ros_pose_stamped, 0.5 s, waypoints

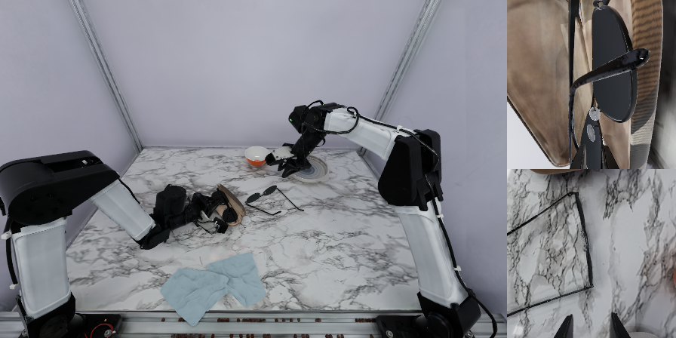R 424 -111 126, 4 44 -90, 91 36 21, 29. L 357 123 40, 71 -61 -36, -14 37 -92, 14. Camera -94 0 571, 77 -1 -64, 0 -100 1
right_pose: {position: {x: 0.4245, y: -0.1106, z: 0.1260}, orientation: {x: -0.530, y: -0.817, z: -0.199, w: 0.107}}
right_gripper: {position: 0.0289}
left_pose: {position: {x: 0.3570, y: 0.1231, z: 0.0398}, orientation: {x: -0.269, y: 0.779, z: -0.491, w: 0.284}}
left_gripper: {position: 0.0139}

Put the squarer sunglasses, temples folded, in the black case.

right_gripper: {position: 0.0285}
left_pose: {position: {x: 0.3298, y: 0.1274, z: 0.0508}, orientation: {x: -0.273, y: 0.778, z: -0.491, w: 0.282}}
left_gripper: {position: 0.0137}
